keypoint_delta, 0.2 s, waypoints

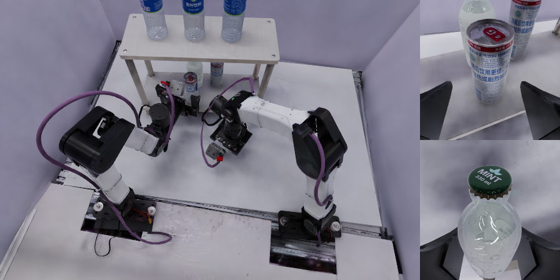R 106 786 419, 0 100 1, -81 -1 59, 56. L -74 697 547, 37 -1 93, 93 -2 -37, 88. Camera 828, 2 89 46, 100 -2 0

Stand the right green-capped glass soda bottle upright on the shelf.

R516455499456503513498493499 L479496456500502504490501502
